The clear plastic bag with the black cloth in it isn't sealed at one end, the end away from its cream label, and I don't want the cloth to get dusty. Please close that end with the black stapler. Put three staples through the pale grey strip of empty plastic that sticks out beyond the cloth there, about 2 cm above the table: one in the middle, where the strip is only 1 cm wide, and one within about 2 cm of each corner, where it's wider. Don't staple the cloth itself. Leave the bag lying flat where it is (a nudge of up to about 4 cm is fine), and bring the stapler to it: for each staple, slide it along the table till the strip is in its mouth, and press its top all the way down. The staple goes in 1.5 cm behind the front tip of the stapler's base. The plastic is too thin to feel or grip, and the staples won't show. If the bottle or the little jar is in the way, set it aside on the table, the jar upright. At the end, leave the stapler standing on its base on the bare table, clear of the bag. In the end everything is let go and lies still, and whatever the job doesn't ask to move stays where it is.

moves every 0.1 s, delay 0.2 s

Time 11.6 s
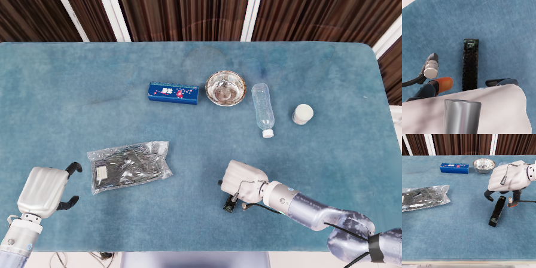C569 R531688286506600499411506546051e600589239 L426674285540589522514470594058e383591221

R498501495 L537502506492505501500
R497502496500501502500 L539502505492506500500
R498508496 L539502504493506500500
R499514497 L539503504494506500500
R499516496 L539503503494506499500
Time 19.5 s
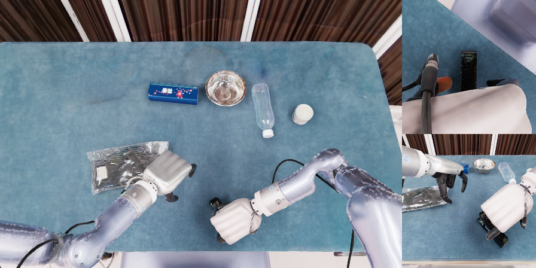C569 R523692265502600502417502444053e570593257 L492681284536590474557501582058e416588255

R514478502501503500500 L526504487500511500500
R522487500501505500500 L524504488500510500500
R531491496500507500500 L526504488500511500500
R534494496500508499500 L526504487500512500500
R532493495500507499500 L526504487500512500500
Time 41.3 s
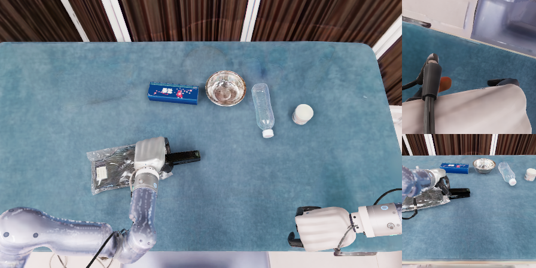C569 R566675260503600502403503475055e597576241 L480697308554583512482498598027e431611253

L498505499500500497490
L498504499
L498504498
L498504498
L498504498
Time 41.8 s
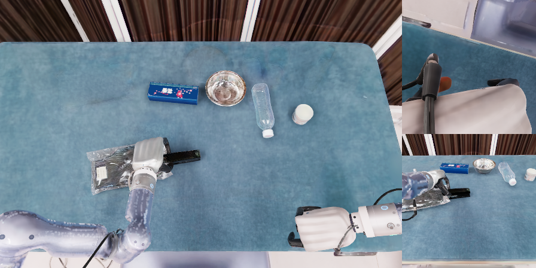C569 R566675260503600502403503475055e597576241 L480698309558581512482498598027e429612253

L498504498
L498504498
L498504498
L498504498
L498504498
L498504497
L498504497
L498504497
L498504497
L500499498498500505490
L501494498498500510490
L503491498498499511490
L505490499498499511490
L515493502498500506490
L524497505
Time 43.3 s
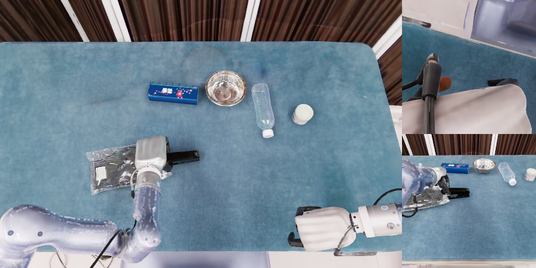C569 R566675260503600502403503475055e597576241 L479696309546588511482498598027e434610255

L529498507
L527498507
L518498504
L515498504
L514498505
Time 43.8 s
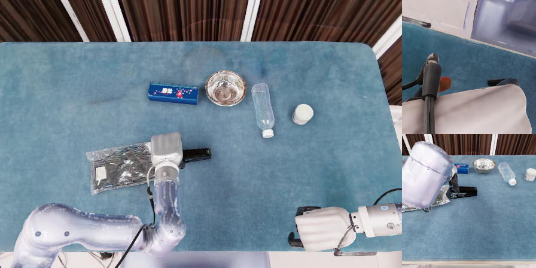C569 R566675260503600502403503475055e597576241 L489695310543590509482499598027e444610255

L516498504
L514498503
L509498502
L508498502
L508499502e512497499
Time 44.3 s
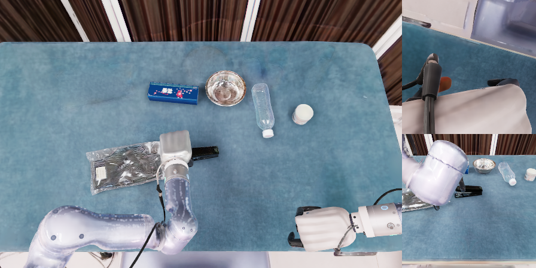C569 R566675260503600502403503475055e597576241 L494695312543590509482499598027e449610254

L510499502e513497499
L510500502
L509500502
L506500500
L504500499
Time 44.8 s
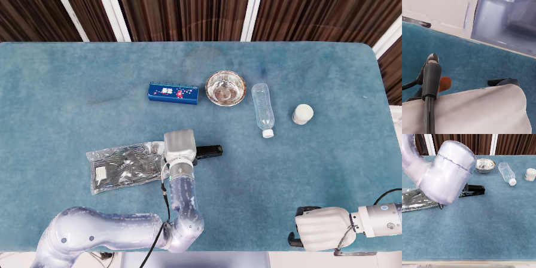C569 R566675260503600502403503475055e597576241 L497695313543590510482498598027e453610254

L503500499
L503500499
L503500499
L503500499
L502500499
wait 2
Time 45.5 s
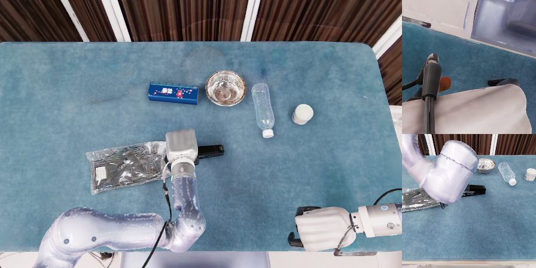C569 R566675260503600502403503475055e597576241 L498695313543590509482498598027e454610254

hold
L501500499500499500536
L501500499500499500536
L500500500500499500526
L497497504501499500507
L498497503
L498498502
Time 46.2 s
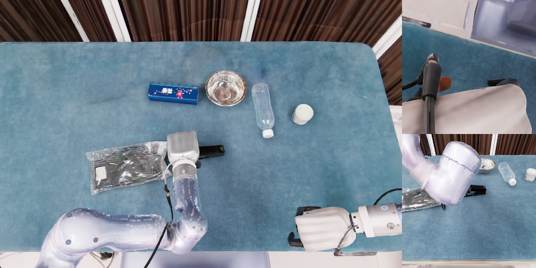C569 R566675260503600502403503475055e597576241 L499696312544590509482499598052e454610254

hold
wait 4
L500488501
L500476501
L495467502
L491465501
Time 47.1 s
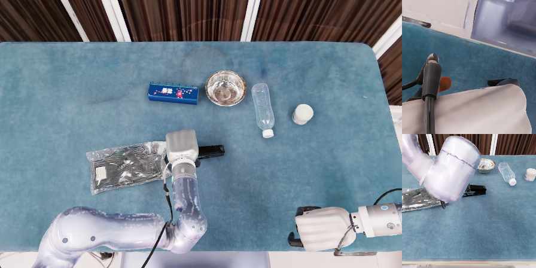C569 R566675260503600502403503475055e597576241 L499692312544589509481499598052e453608255

L482464501
L476464502
L483478502
L493492501
L500501498
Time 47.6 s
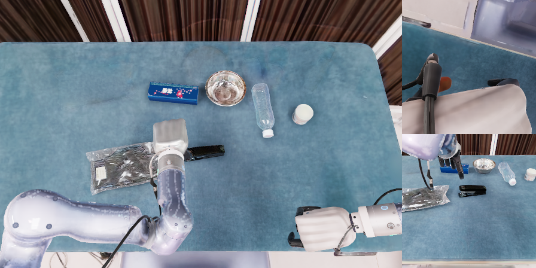C569 R566675260503600502403503475055e597576241 L492676313544589510481498598052e445597259

hold
hold
hold
hold
hold
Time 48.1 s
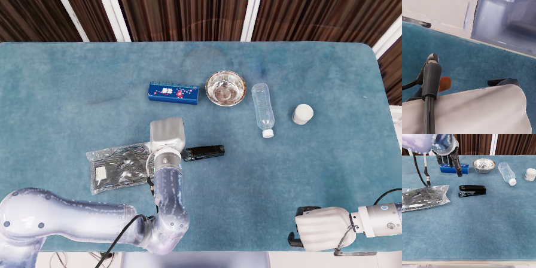C569 R566675260503600502403503475055e597576241 L491675313544589510481498598052e443596259

hold
hold
hold
hold
hold
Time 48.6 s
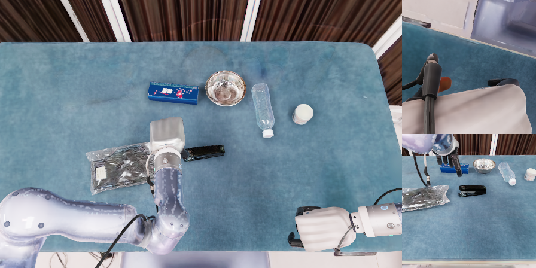C569 R566675260503600502403503475055e597576241 L491675313544589510481498598052e443596259

hold
hold
hold
hold
hold
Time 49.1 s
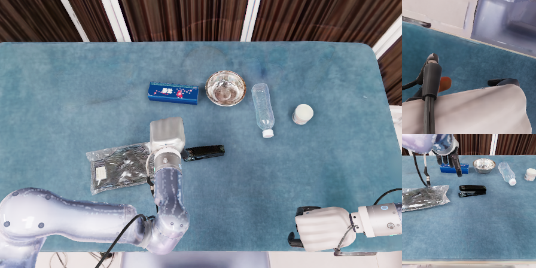C569 R566675260503600502403503475055e597576241 L491675313544589510481498598052e443596259

done
